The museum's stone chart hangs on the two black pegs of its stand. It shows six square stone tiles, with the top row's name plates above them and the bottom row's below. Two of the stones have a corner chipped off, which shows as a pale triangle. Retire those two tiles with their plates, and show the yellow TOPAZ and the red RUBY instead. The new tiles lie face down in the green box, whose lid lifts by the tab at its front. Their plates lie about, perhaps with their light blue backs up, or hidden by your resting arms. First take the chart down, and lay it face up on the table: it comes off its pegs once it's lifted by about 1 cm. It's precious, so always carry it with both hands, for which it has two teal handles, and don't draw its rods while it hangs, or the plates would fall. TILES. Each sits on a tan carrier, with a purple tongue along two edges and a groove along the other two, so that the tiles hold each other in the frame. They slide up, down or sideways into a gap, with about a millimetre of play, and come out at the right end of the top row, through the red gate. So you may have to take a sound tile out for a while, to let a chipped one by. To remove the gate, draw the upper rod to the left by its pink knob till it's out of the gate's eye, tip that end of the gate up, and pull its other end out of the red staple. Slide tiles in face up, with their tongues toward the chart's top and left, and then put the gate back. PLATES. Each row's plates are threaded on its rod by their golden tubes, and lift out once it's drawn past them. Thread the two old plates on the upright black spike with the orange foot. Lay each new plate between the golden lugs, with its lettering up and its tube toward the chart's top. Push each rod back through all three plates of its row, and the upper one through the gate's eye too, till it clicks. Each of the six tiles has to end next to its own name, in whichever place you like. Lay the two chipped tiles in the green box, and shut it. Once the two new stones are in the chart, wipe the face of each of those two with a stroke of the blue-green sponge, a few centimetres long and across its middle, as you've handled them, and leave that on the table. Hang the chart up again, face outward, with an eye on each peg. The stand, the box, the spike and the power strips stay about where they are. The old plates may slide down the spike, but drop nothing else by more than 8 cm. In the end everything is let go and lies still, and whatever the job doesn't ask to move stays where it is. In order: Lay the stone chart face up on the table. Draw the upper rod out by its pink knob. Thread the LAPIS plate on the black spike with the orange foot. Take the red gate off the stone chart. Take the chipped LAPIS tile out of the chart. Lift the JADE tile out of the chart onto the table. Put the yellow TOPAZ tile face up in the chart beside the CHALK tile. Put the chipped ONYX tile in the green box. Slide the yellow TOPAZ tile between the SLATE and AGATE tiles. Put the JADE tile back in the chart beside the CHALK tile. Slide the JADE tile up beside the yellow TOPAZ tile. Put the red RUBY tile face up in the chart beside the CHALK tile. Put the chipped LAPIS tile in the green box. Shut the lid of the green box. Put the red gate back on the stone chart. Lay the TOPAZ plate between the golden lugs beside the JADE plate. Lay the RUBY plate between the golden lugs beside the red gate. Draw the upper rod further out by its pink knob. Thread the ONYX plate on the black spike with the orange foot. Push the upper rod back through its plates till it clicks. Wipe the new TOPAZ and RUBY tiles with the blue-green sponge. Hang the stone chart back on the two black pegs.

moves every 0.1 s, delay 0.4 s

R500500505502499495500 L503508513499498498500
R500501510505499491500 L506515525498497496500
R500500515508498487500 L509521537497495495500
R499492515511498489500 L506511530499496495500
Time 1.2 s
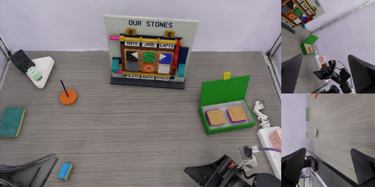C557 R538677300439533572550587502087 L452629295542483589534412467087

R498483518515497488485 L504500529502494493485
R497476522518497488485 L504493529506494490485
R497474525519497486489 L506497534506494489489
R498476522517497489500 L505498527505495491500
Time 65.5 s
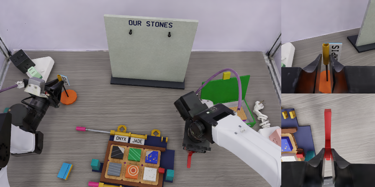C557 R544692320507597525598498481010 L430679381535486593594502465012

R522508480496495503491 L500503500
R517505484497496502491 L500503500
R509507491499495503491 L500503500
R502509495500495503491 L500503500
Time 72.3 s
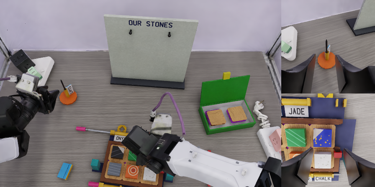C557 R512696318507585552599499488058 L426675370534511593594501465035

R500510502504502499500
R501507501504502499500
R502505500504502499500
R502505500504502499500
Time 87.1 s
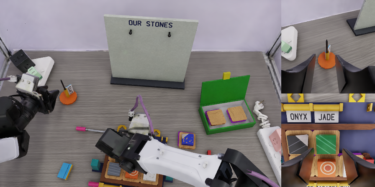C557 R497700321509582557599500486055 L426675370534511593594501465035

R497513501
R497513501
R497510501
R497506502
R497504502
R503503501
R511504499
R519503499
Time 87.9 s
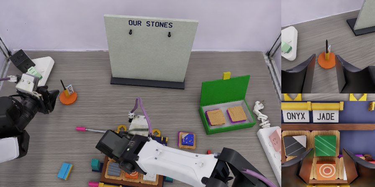C557 R497702321509582556599499486055 L426675370534511593594501465035

R522496500
R529494499500499502495
R534494500500499501495
R535494501
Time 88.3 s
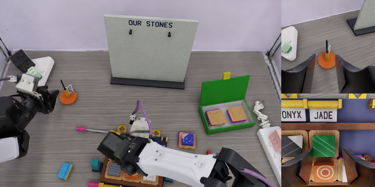C557 R499704320509582557599500486055 L426675370534511593594501465035

R533495501
R530494501500497502500
R530495500500497502500
R528494500499496502500
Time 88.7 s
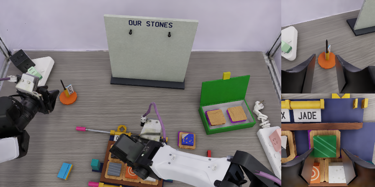C557 R510704319510581557599499484050 L426675370534511593594501465035

R523494500499496502500
R518494501500496502500
R509494501500496503500
R506494501500496503500
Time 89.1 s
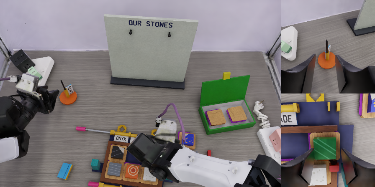C557 R519704319511581557599499483050 L426675370534511593594501465035

R505494502500497503500
R506494502500497503500
R507494501501497503500
R507494501501497503500
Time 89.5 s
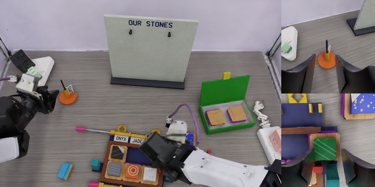C557 R525704318511582557599498484050 L426675370534511593594501465035

R506494501501497503500
R504494502500498503500
R501495503500498504500
R498494503500498504500
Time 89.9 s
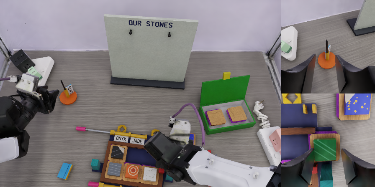C557 R528704318511582557599498485050 L426675370534511593594501465035

R497494502501497504500
R497494502501497504500
R497494502501497504460
R497495502501498503460
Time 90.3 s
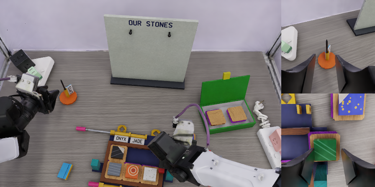C557 R530704318511582556599498484050 L426675370534511593594501465035

R497496502501499502460
R497499501500499501460
R498499501500500501460
R498499501
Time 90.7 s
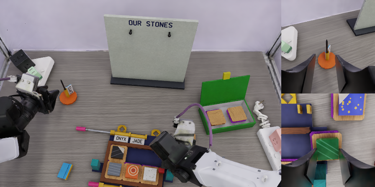C557 R530703318508582557599500486040 L426675370534511593594501465035

hold
R499499502
R499499502
hold
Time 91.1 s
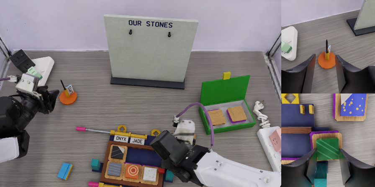C557 R529703318507582557599500487040 L426675370534511593594501465035

R499499502
R499499502
hold
R499499501
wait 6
R507498499
R514496498
R520488497
R523482494
R521476491498498498490
R520474488496497496490
R516476486494496494490
R511474488495496495490
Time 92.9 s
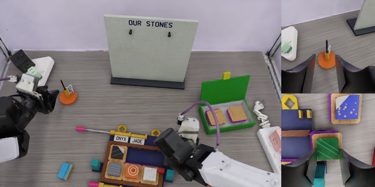C557 R532697321506580560598506483040 L426675370534511593594501465035

R507468485496496496490
R508465480495497496490
R508468467495497496490
R507473456495498496490
